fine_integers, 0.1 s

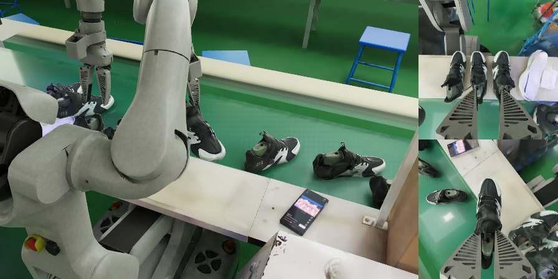R 513 -53 183, 1 -14 -99, -82 57 -9, 29. L 434 235 203, -22 0 -98, -1 100 0, 57. Camera -315 -463 833, 71 30 -64, 38 -92 0
51287,-5269,18286,14134,-27365,1963,2938,43445,23517,20273,168,-29178,-13,5675

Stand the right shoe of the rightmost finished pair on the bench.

48177,-5665,16785,9718,-28907,1335,1196,43453,23515,20270,149,-29179,12,5860
